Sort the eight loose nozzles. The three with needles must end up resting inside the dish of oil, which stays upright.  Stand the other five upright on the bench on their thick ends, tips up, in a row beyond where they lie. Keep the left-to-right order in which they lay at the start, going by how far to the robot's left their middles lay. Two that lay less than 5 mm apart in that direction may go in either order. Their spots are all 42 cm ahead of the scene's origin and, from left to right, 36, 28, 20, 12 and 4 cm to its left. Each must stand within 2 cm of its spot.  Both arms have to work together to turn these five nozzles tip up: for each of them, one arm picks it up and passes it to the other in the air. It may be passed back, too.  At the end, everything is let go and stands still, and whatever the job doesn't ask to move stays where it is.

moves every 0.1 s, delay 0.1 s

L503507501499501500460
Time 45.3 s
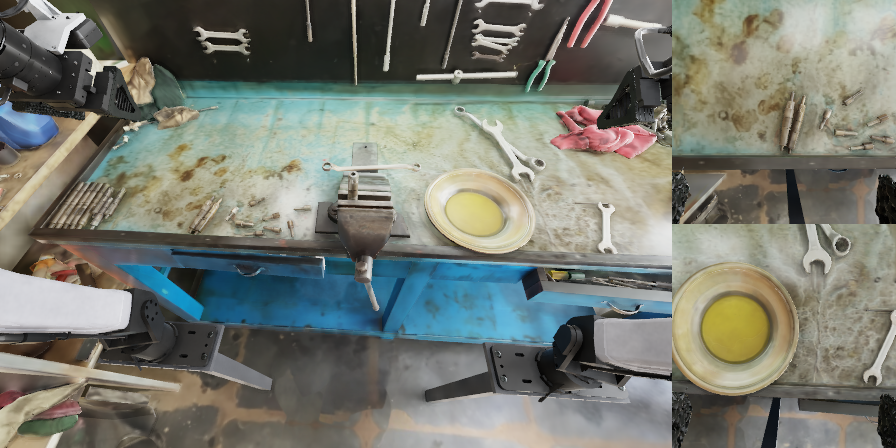C556 R603564337500589546600502495094 L409564349504589545600500491094

L506513503498502501460
L512532506496506502467
L517545510495509504487
L521558513493512505493
L522561516493514507500
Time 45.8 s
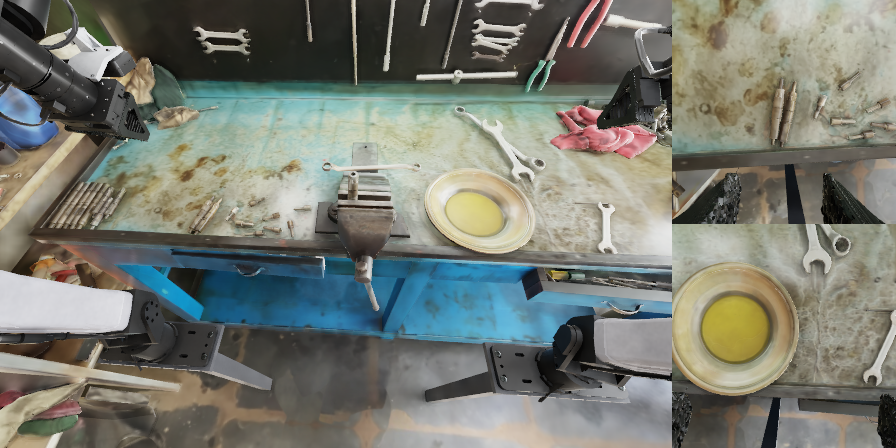C556 R603564337500589546600502495094 L413576349507593536599499484043

L521564519493516508500
L521569521492517508500
L520572520492517508500
L520572518493517508500
L518567515495515507500
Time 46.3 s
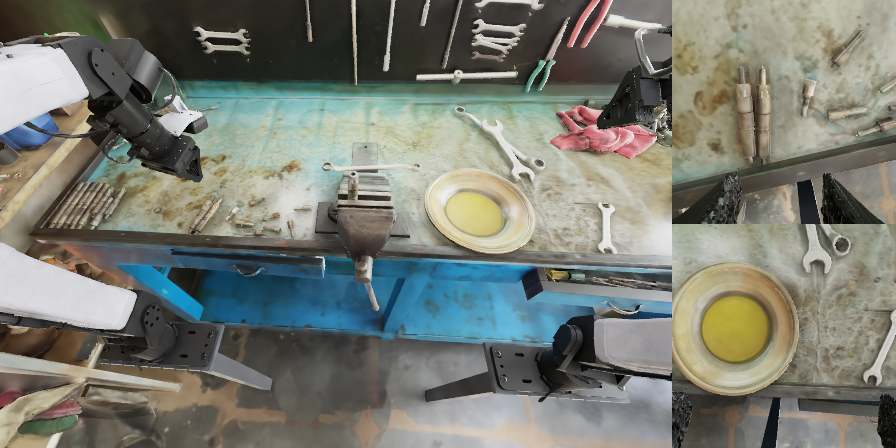C556 R603564337500589546600502495094 L422602353507598520594500467043

L516563513497513506500
L511546511500509504500
L507533509502506503500
L503516507503504502500
L501508505502503502500
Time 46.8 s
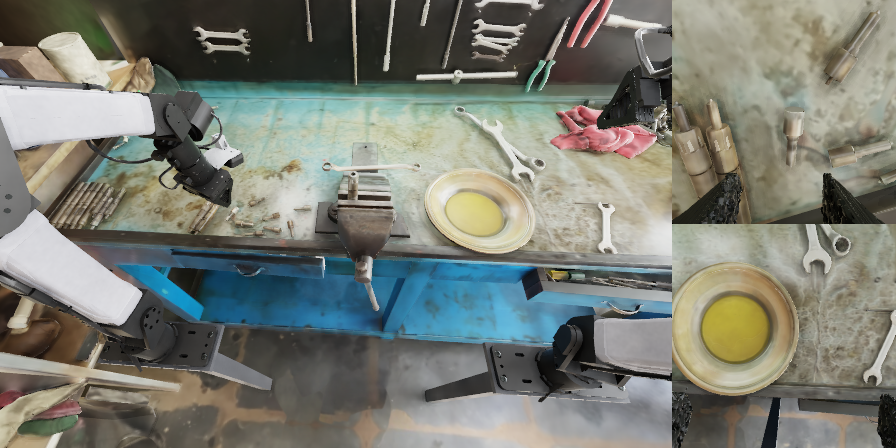C556 R603564337500589546600502495094 L429626356504599512589502454043

L500504501500503502500
L500505498499503502500
L500505496498502502500
L499505496498502502500
L499505495497502502500
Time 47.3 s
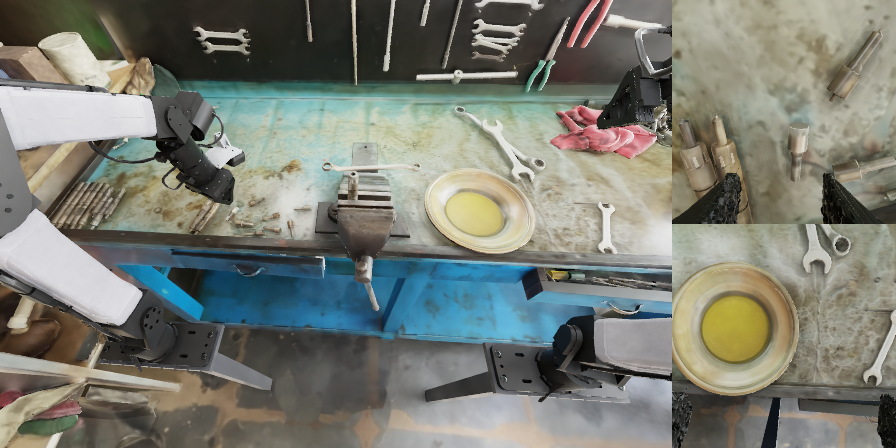C556 R603564337500589546600502495094 L429627358504599515588504453043

L499504496498501502500
L499502497
L499501497
L499500498
L500500498
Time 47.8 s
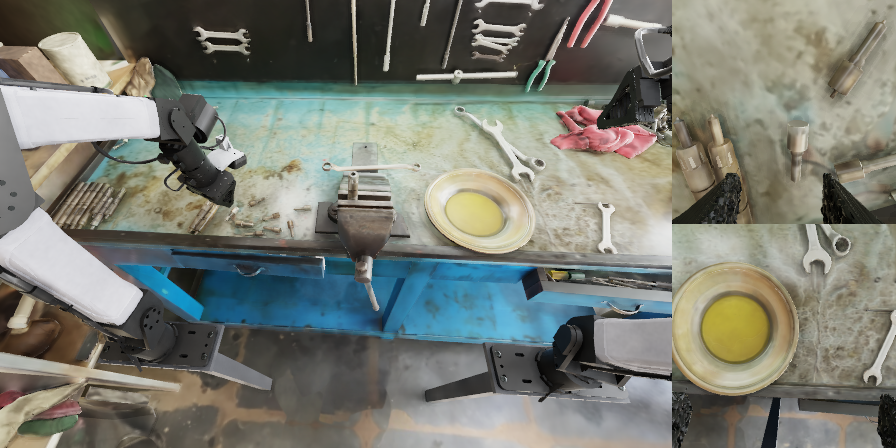C556 R603564337500589546600502495094 L429628357502599514588504452042

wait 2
L500506496497500500481
L500513493494499500481
L500523489490499501490
L500528487488499502500
L500526487489498501500
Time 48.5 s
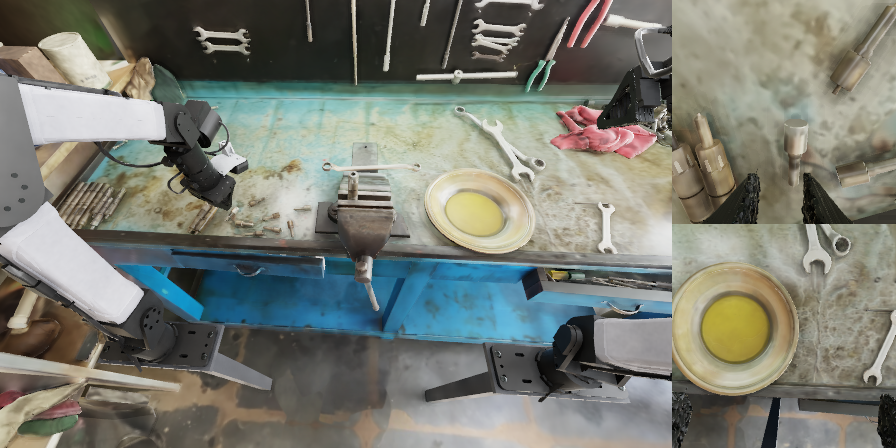C556 R603564337500589546600502495094 L429632356501600508587503452024

L499521489492498501500
L499514492495498500500
L500510496498498500500
L501505499
L501503501
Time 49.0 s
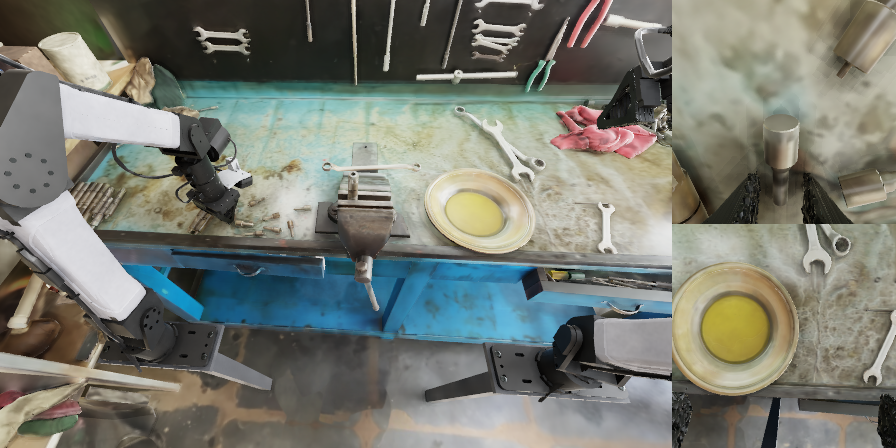C556 R603564337500589546600502495094 L428639352499600498587500451024

L501502501
L501502501
L501502501
L501502502
L501502501
L501502502
R493500502501498499460 L501501502501498499476
R485501505502495498460 L501499502501498499476
R464502511505487495460 L501499501500498499493
R448502516508482492473 L501499501500498499495
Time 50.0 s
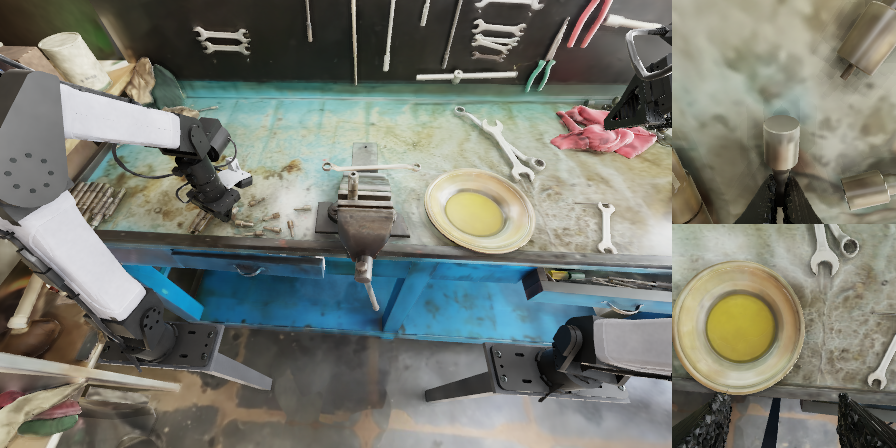C556 R599565338498589545600502501050 L428639352499600499587500451006

R433499521514473488483 L501499501500498499495
R428494525520469486500 L501499501500498499495
R426492530526463483500 L502492504503498498495
R426490534530459481500 L503485507507498498495
R426488537534456479500 L503467514508499497495
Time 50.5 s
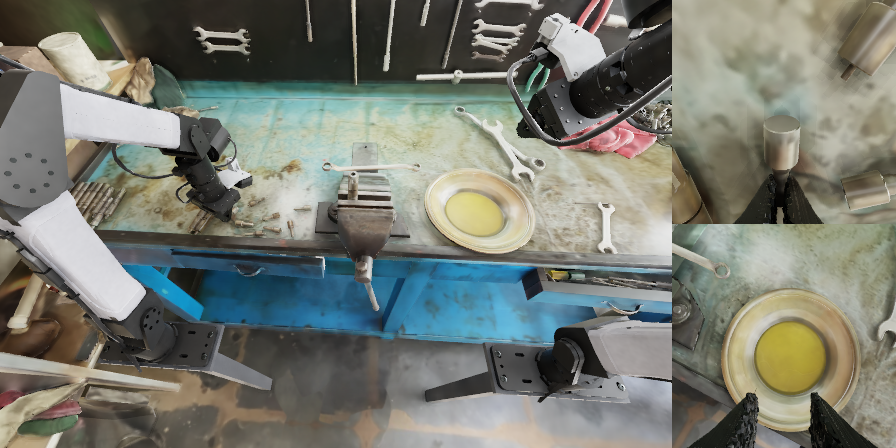C556 R571570343488586550591489540028 L428639352499600499587500452006

R426486539537454479500 L504450520510500496495
R424485540539453479500 L506436526510502496495
R422487541540453479500 L507429527509503495495
R419489541543453479500 L509430522507505494495
R416488539545453480500 L510432515504507494495
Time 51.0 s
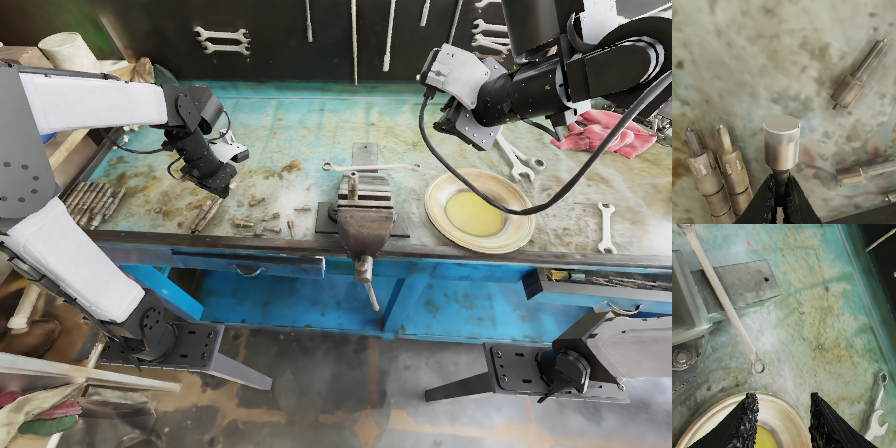C556 R540571352469570565545451575028 L429626360501600509588504452006

R412485537548453482500 L513433512504509494495
R407481535550452484500 L515434512504510493495
R403480532551454487500 L518437511504511493495
R402479530551455489500 L520441510503512493495
R399473529551459493500 L524446509503513492495
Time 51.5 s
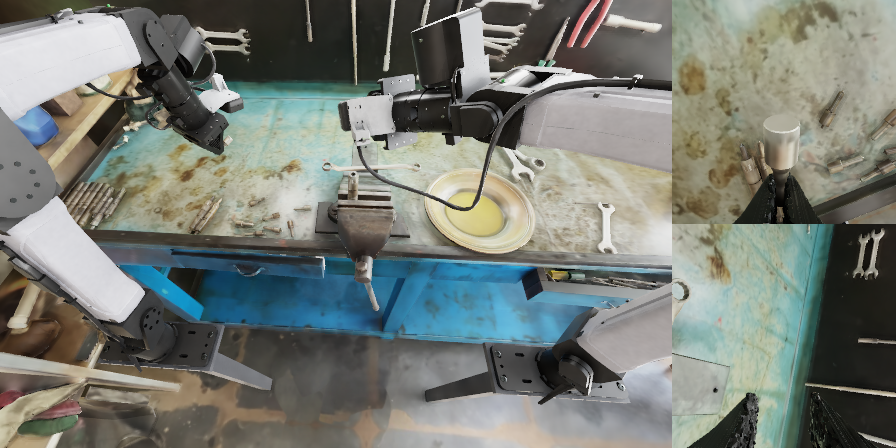C556 R506579366442549565481414548028 L434599371508598520583505445006

R398462528551462498500 L526449509503514492495
R405458523547468502500 L530451507504515491495
R414461518541473503500 L535451506506516490495
R436466512531481503500 L534464499505515491495
R454472507523487503500 L532475495504513492495
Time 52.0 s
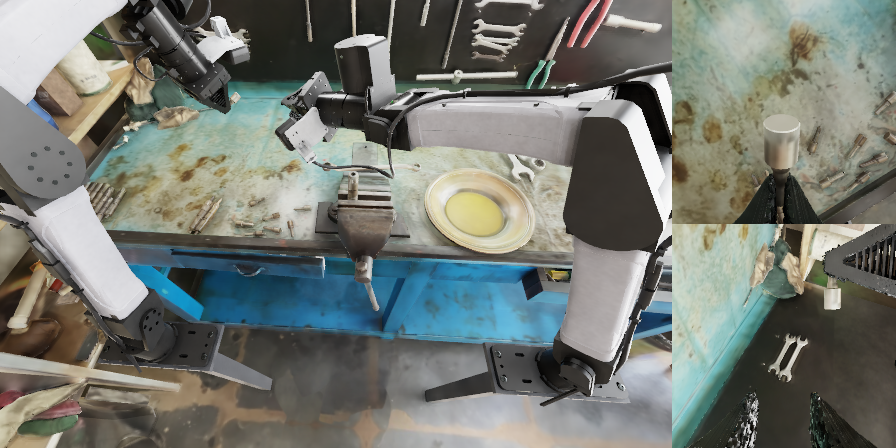C556 R471578377420527553464407493028 L444580378519594528574505433006

R474477502515492504500 L521487493501509494495
R484480500510495504500 L513490496501506496495
R490484499507497504500 L508490499501504496495
R491485499506497504500 L506490500502503496495
R491486499505498504500 L506490500502503496495
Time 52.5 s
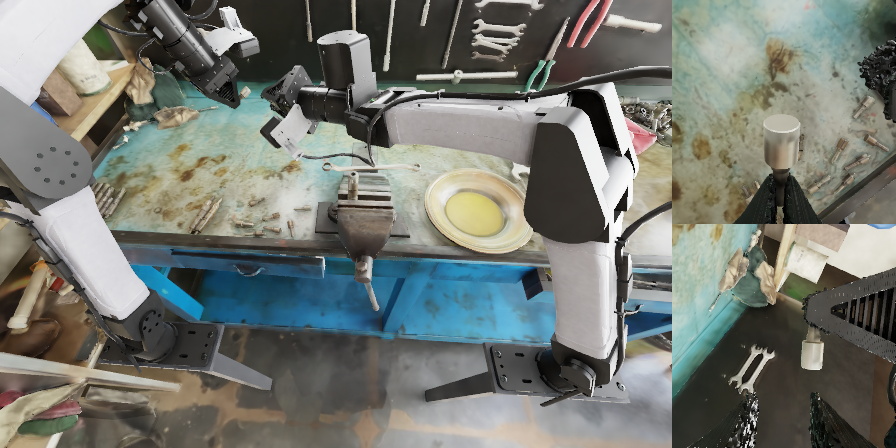C556 R464576378416521550465409479028 L449578377523594526570503428006

R491486499505498504500 L506490500502503497495
R492488499504498504500 L505490500502502497495
R495492499503498503500 L503493500
R497496500 L502499499
hold
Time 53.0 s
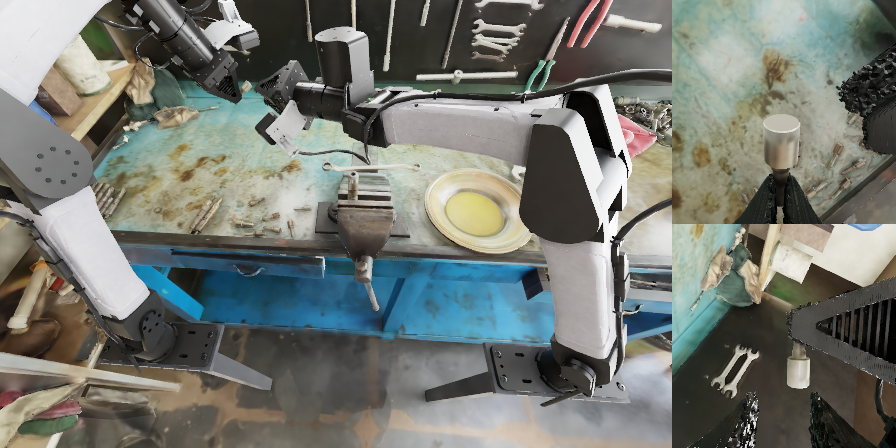C556 R462572378414516549469408474028 L450575377527592527568502427006

hold
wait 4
L505501497500502500495
L510501495500503500495
L515502492500506500495
L518503490500507500495
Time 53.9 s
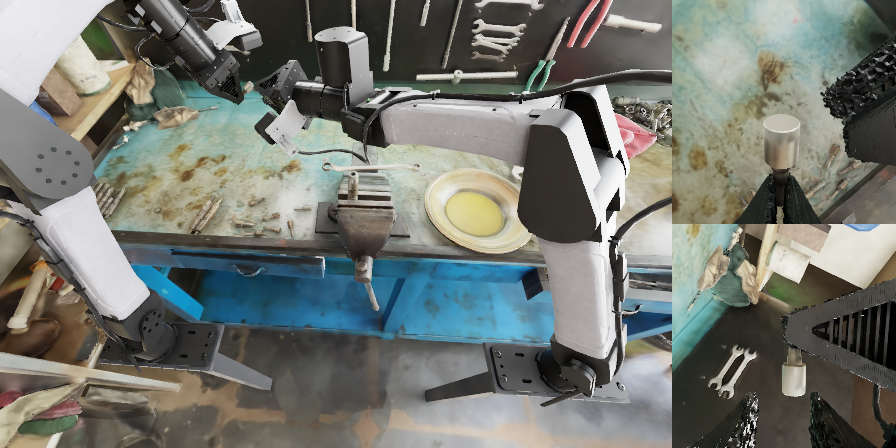C556 R461572378414515549469408474028 L451575376527592527567501426006

L514503491500506500495
L509504493500504500495
L504502496
L501500498
L501498499
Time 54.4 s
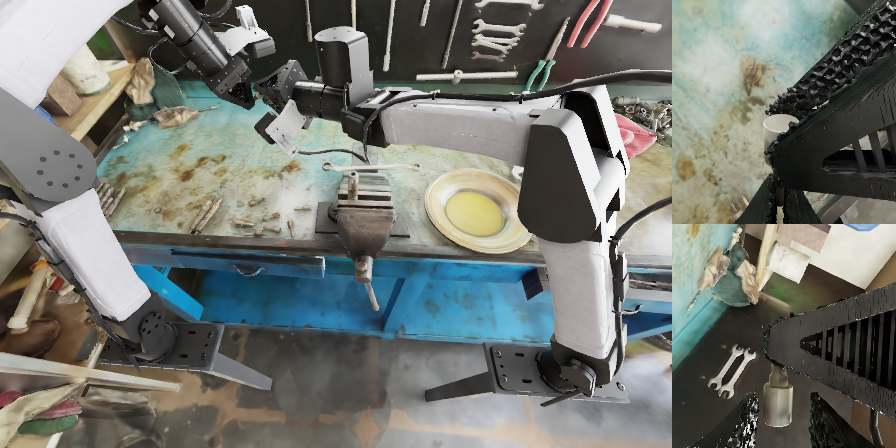C556 R461572378414515549469408474028 L457577374529593523562501422006

L501498499
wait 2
L500498499
L500496500
L500494501
L501494501
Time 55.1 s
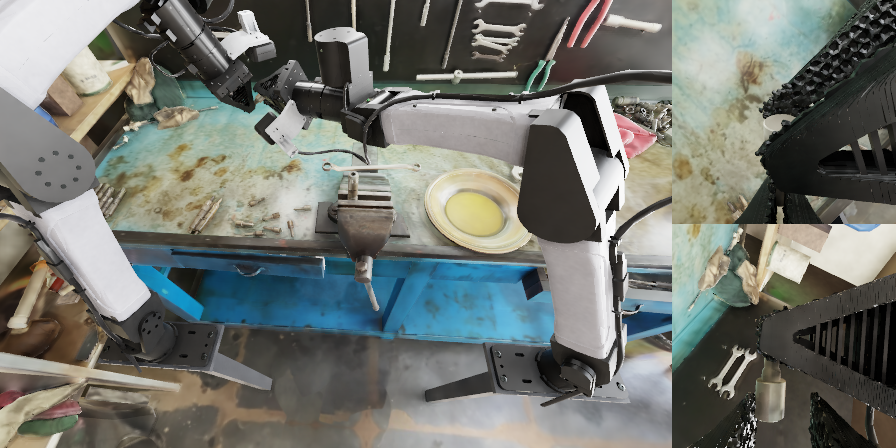C556 R461572378414515549469408474028 L457578373528593522562500421006

L501495501
L500497501
hold
hold
hold
R501500500499501500471
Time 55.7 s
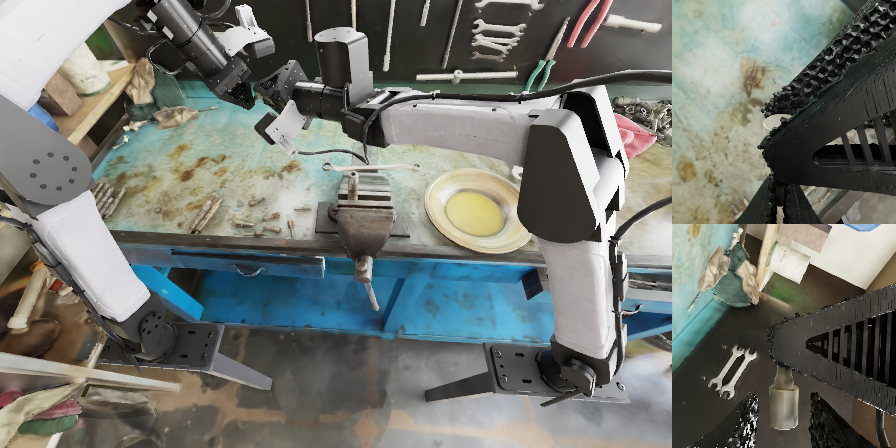C556 R461572378414515549469408474028 L457576373529592525562501421006

R501500500499501500471
R501500500500500500487
R501500500500500500488
R501500500500500500488
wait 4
L500500500500500500529
L500500500500500500529
L500500500500500500520
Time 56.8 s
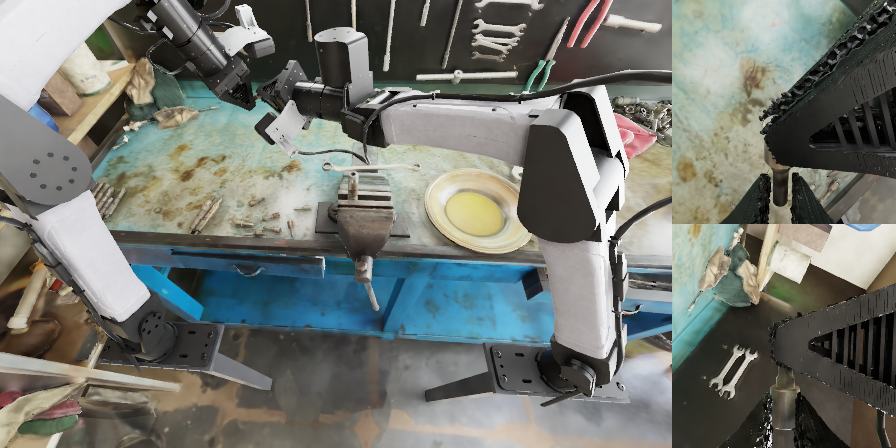C556 R461572378414515549469408474013 L457576373529592525562501421023

hold
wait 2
R500500499496501502490 L498499500500500498500
R500500499492502504490 L495499500499500495500
R500500500481503510490 L494496499499500488500
R501500500471505516490 L492493497498501482500
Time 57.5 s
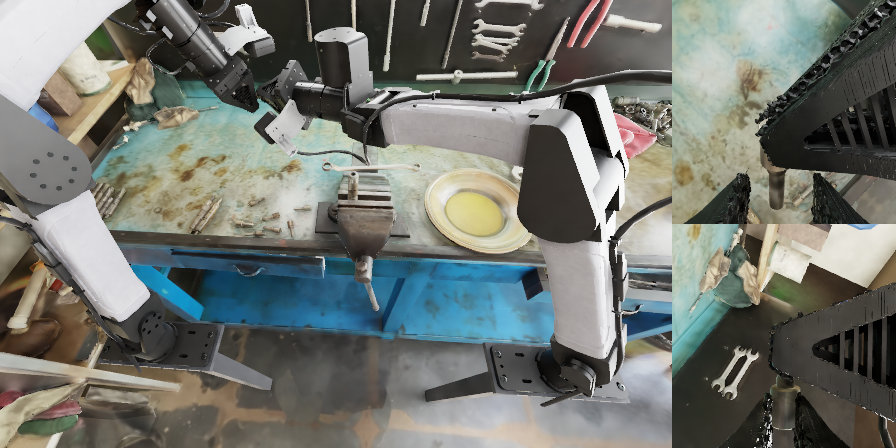C556 R461572378414515549471407477013 L457576373532592524561499421033

R500500500461507522490 L494489496497500476500
R501500500455508525490 L499486497496500472500
R501500500451508528490 L504485498494498472500
R501500500449509529490 L507485500492496473500
R501500500447509529490 L510485502489493476500
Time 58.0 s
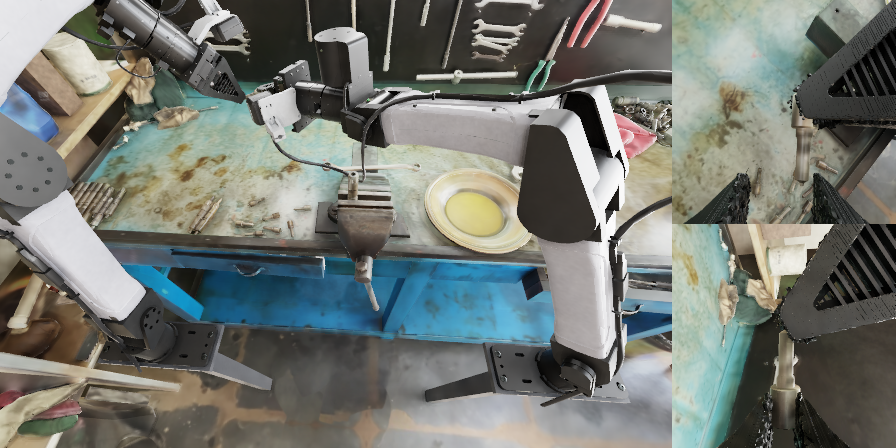C556 R461572378414515549492402517013 L453572374553582523561482423033

R501500500447509530490 L510487504487490478500
R501500500447509530490 L512490506484487483500
R500500500447509530490 L513492510483486487500
R500500500450508528490 L513496514483485491500
R501500500452508527490 L511503515481484494500
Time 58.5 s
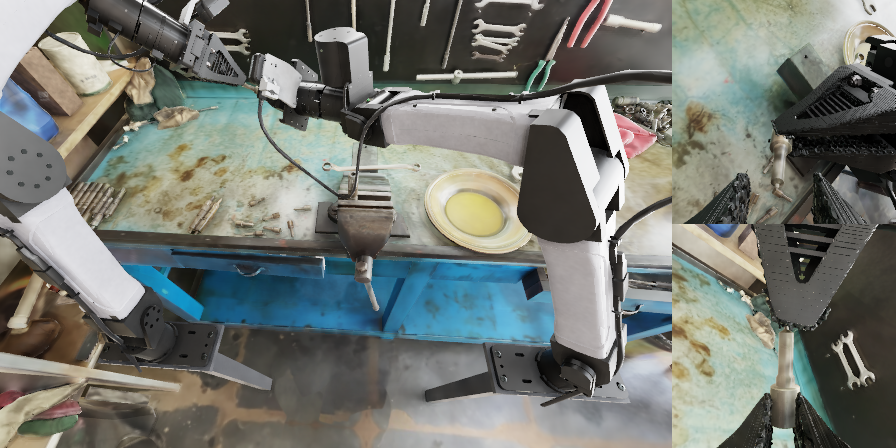C556 R461572378414516549530438572013 L455564375568570523564460434033

R500500500462507521490 L510509510482487497500
R500500500471505516490 L509512507485490498500
R501499500482503510490 L504513503488493500500
R500500500489502506490 L501514502490495501500
R500500500493501503490 L500514503492496501500
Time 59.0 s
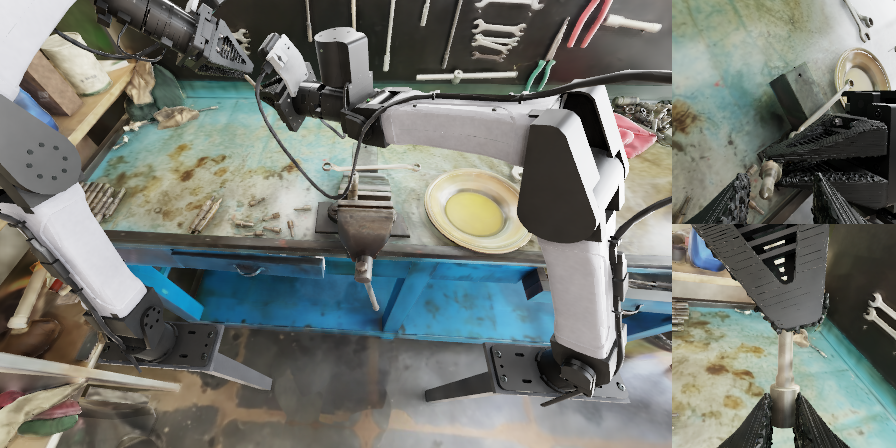C556 R461572378414516548544476586013 L458563378569568524568450447033

R500500500496501502490 L500514503493497502500
R500500500497501501490 L500513503493498502500
L500514503494498502500
L500513501494498502500
L500509499495499502500
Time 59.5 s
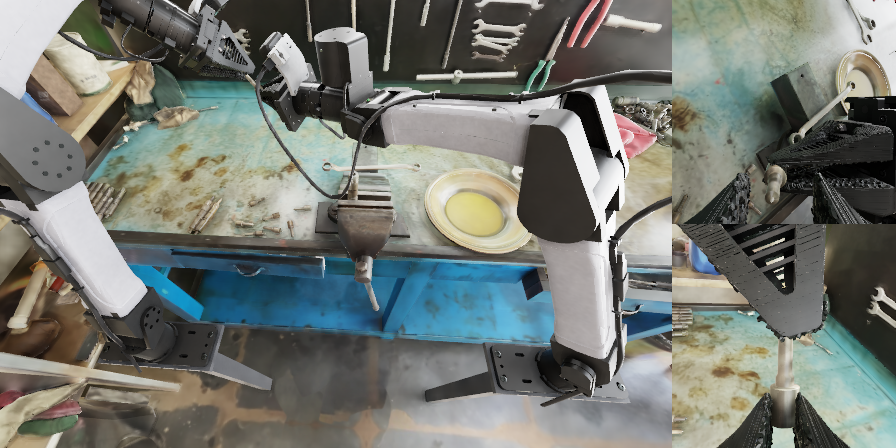C556 R461572378414516548545481587013 L459564379568569523569448450033

L500506498497500501500
R500498500 L499505499
R500498500
R500497500
R500497500
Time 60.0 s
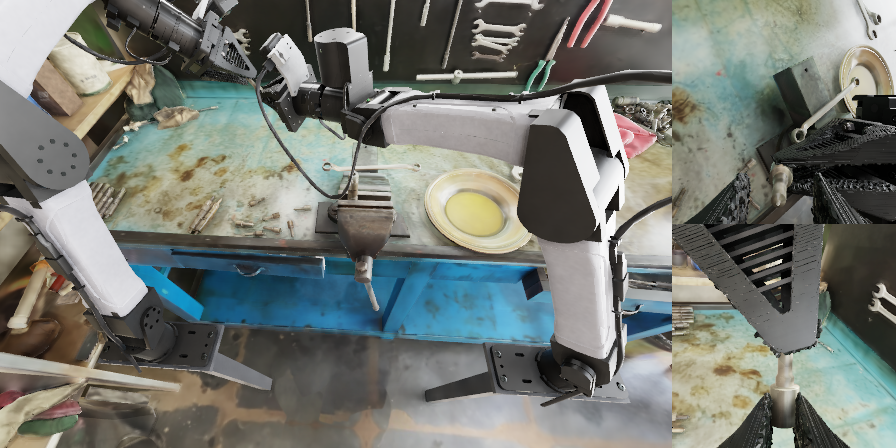C556 R461573378414517548545482587013 L459566379567571521570447452033

R500497500
R500497500
R500497499
R500497499
R500497499
R500497500
R500497500
R500497500
R500497500
R500497500
R500497500
R500497500 L501498499
R500498500 L501498499
L501498499
L500497500
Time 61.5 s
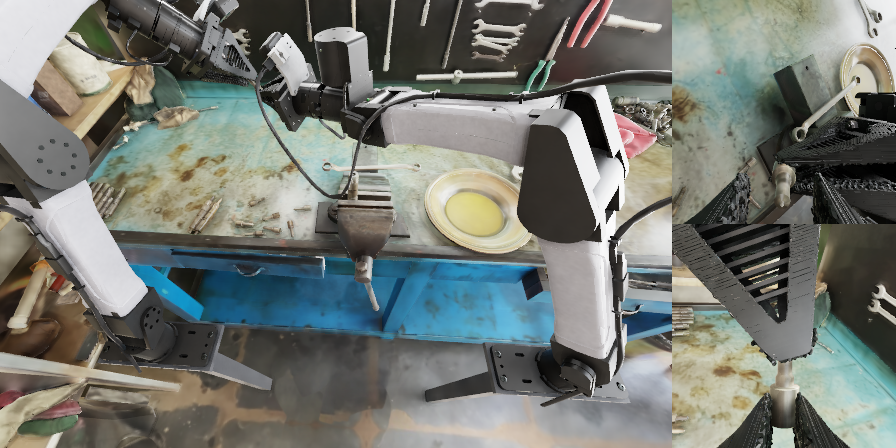C556 R461573378414516548545482587013 L459567379567571520570447452033

L500498500
L502496498
L505495495
L504495496
L504495496
L503494497
L503493497
L503493497
L503493498
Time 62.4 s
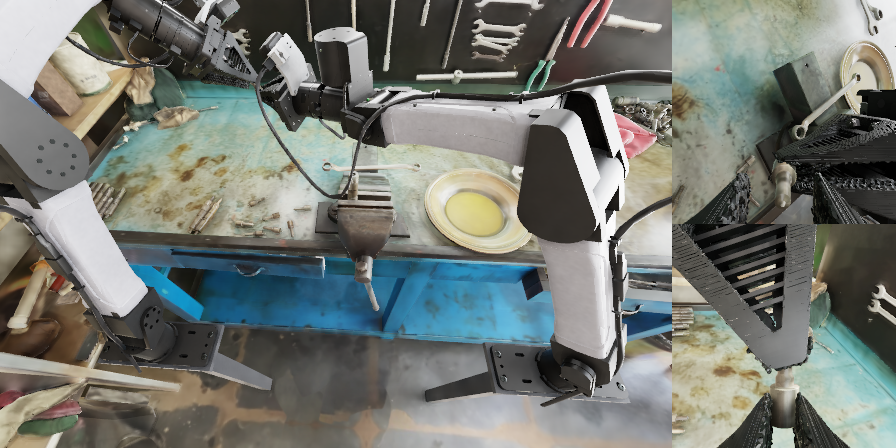C556 R461573378414516548545482587013 L459568378567571520570447453033

L503493498
L501496500
L500499501
L500500503
L500500503
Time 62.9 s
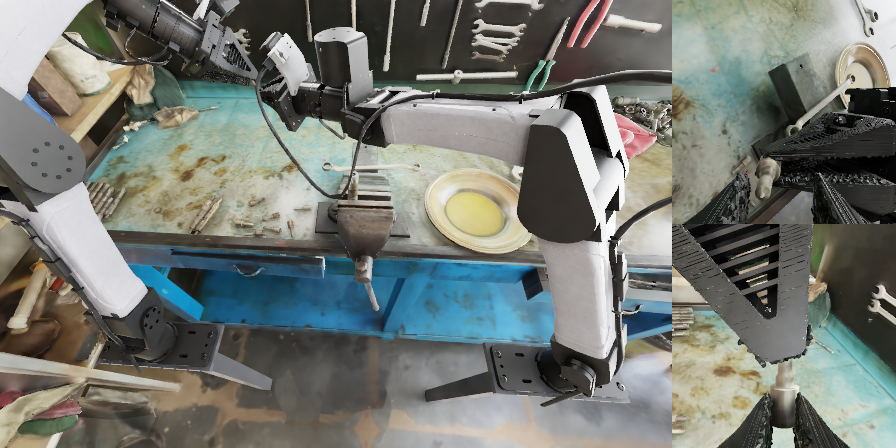C556 R461573378414516548545482587013 L460566377568571520570447452033

L500500502
L500500502
hold
hold
hold
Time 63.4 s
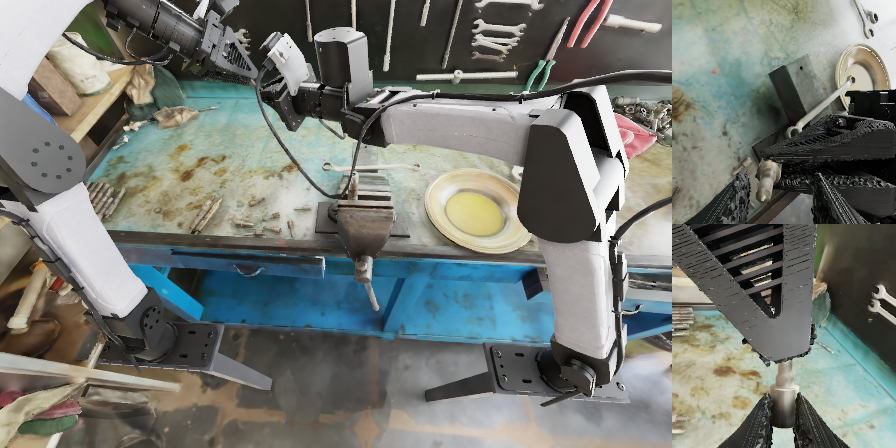C556 R461573378414516548545482587013 L460566378568570521570447452033

L500501501500499501467
L500500501500500500467
L502499499499500499487
L504499497499501498494
L504499497499501498494
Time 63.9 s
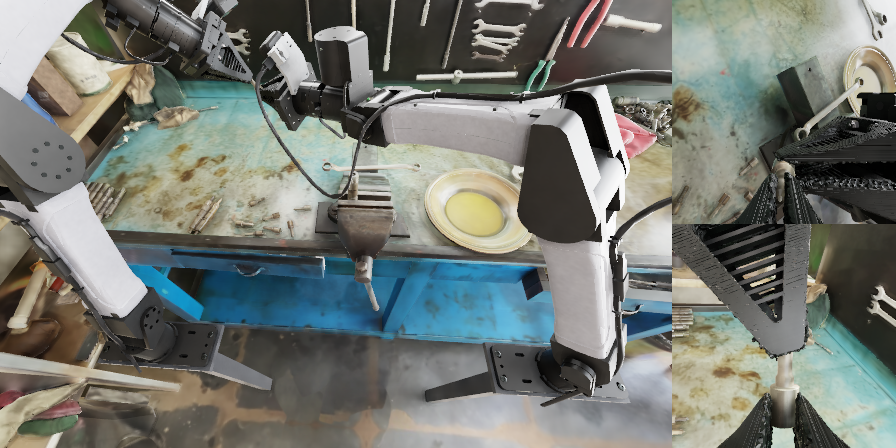C556 R461572378414516548545482587013 L459566379566572523572449453006

L504499497499501498495
L504499497
L504499498
L504499497
L504499498
L503499498
L503499497
L503499498
L503499498
L503499497
L503499497
R499501499500500500523 L503499497
R499501499500500500523 L502499497
R499500499500500500519 L501499498
L492502503500498503495
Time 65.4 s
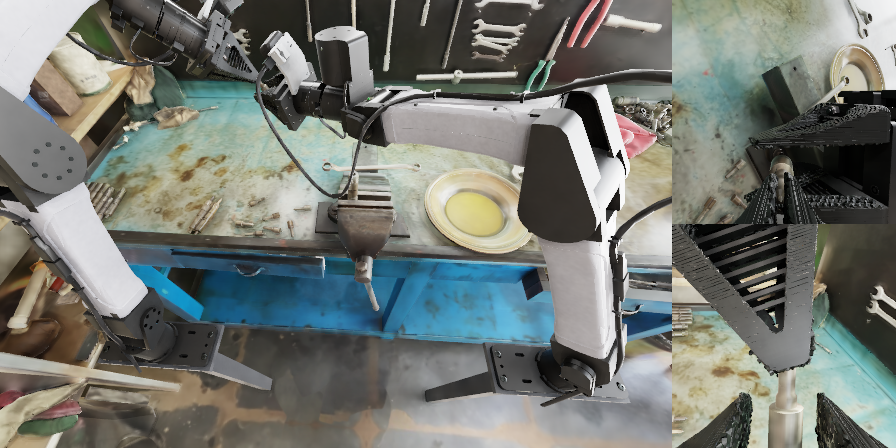C556 R462572378414516548545481587035 L462565377570569519568445451006

L488503505501497504495
L489503504501497504495
R506499496 L481505508501497504495
R514498492 L475507512501497503495
R532497489501502500500 L460515520501494506495
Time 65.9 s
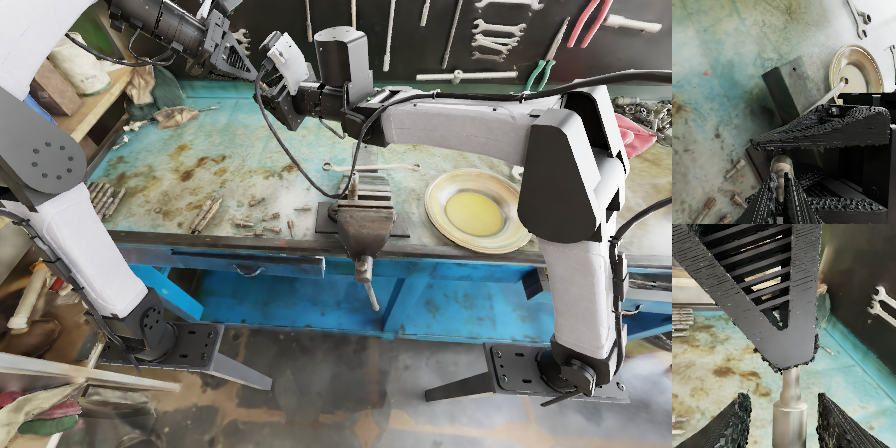C556 R461572378414516548545481587035 L461565377570569520568445452006

R547492487502504500500 L450524527500492509495
R564483504507511500500 L438538533500486516495
R576478524511518500500 L431551538499480522495
R582483545512522499500 L428562539499476526495
R581493555511524497500 L426567541500473528495
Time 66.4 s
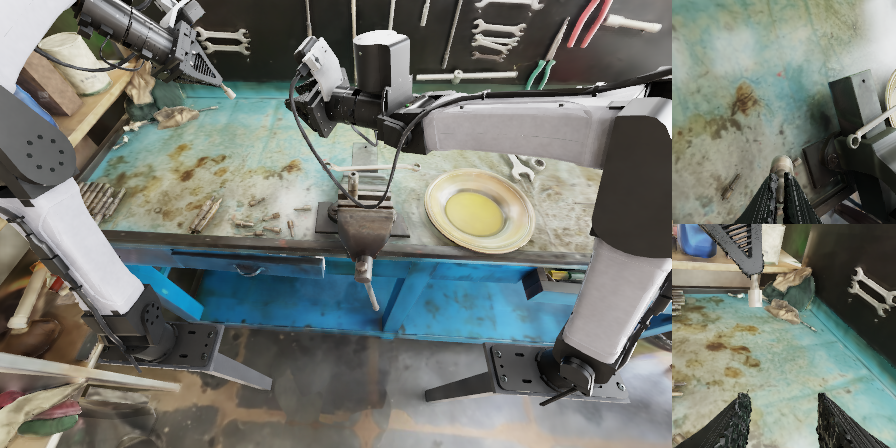C556 R480572376419519556552479583035 L439574386555577532583455466006

R575500559508521495500 L425568541502471529495
R572504559507518495500 L424565542504470529495
R565504557505514496500 L429564540506472528495
R559505557505511496500 L432564539507473526495
R540506546504507497500 L443565533506479521495
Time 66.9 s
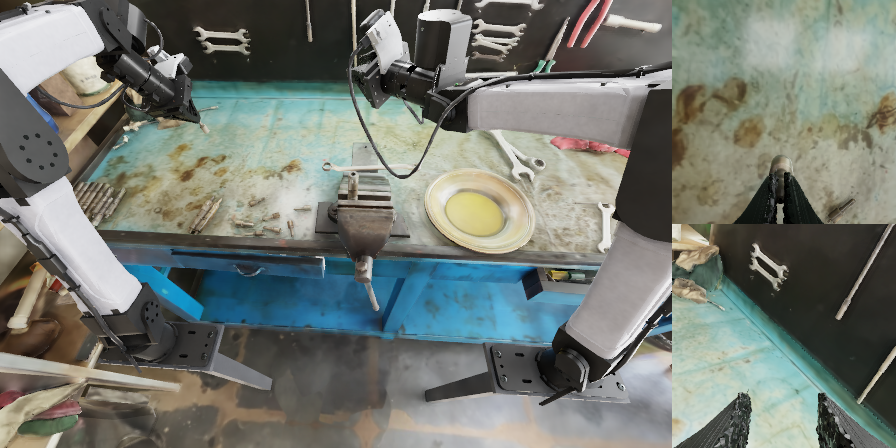C556 R506570396435517574569470566035 L416597393521590539598480493006

R525513534501503497500 L452567529505483516495
R510518519 L464562522504489511495
R502517511498498498500 L474555517505493508495
R499516507498498498500 L483545514502496506495
R499516506498498499500 L489538512500497505495
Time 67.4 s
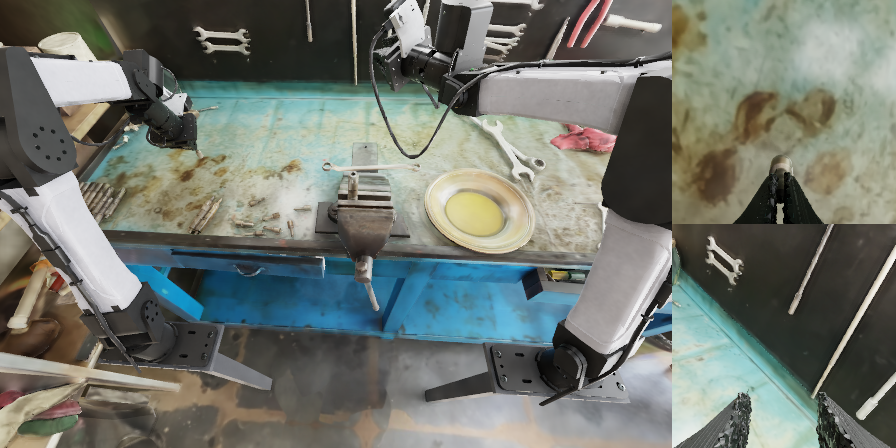C556 R518568408442514580574466559035 L402622397500591541599496510006

R499517506498498499500 L491530511499497504495
R500517506497499499500 L492526507499498504495
R499515505 L492520505499498504495
R501508504 L492517504499498504495
R502501502 L492517503498498504495
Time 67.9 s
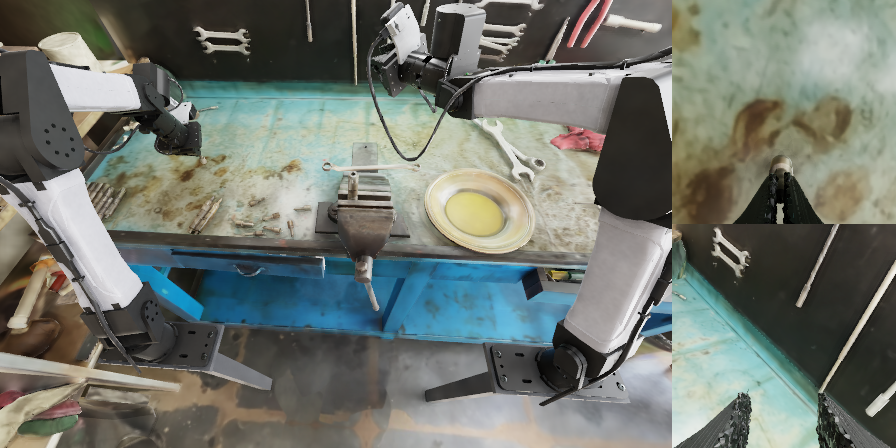C556 R517572409441516579572467561035 L401627399499591542599496510006

R502497501 L493517503498498504495
R503498501 L493517503498498504495
R502499501 L492516503498498504495
R502499500 L494513502499498503495
L496506502
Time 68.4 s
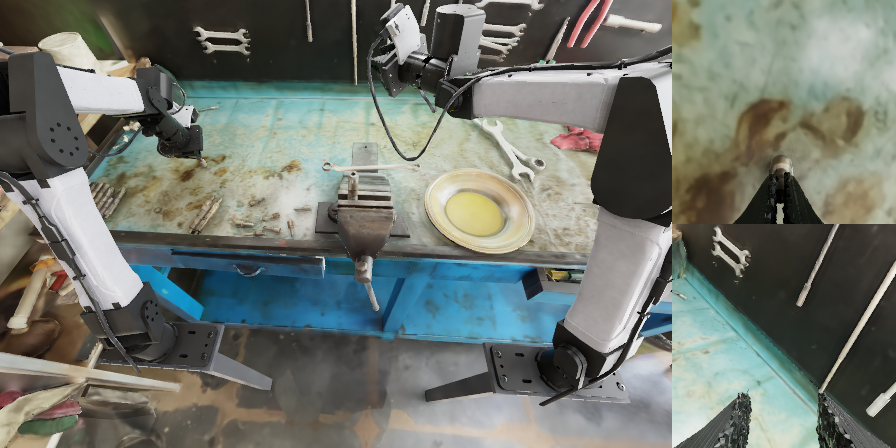C556 R517572409441516579572467561035 L400630399497592540599498511006

L497502502
L499503500
L500503499
L501502498
L501502498
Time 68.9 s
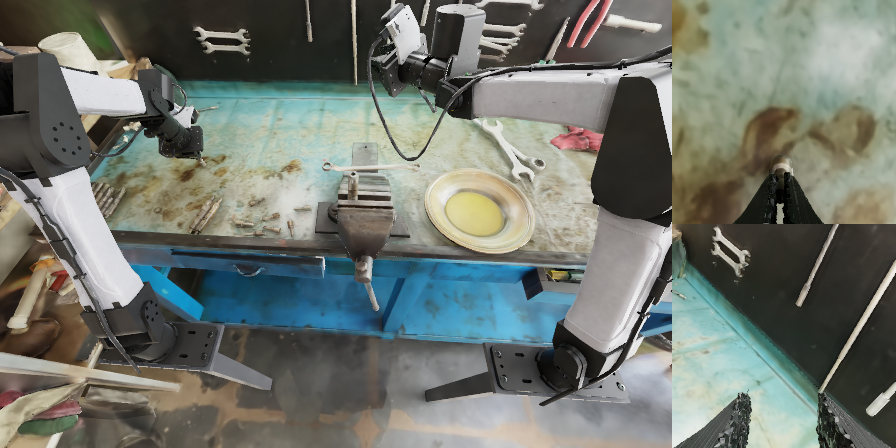C556 R518572409441516579572467561035 L399631401495591541599500512006

L501502498
L501502498
L501502498
L501502498
L501502498
L501502498
L501502498
L501502498
L501502498
L501502498
L501502498
L501502498499500500537
L501502498499500500537
L500501499499500500524
L500496502
L500494503
L500494503
